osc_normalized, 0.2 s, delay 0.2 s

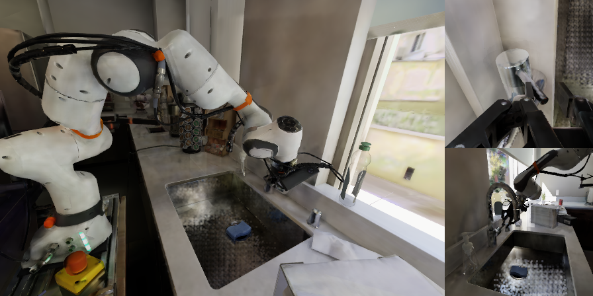R 702 -133 111, 39 36 -85, -92 11 -38, 32. Camera 179 -613 490, 43 84 -33, 89 -44 5

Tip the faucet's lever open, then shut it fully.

[0.092, 0.009, 0.050, 0.000, 0.000, 0.000, 0.27]
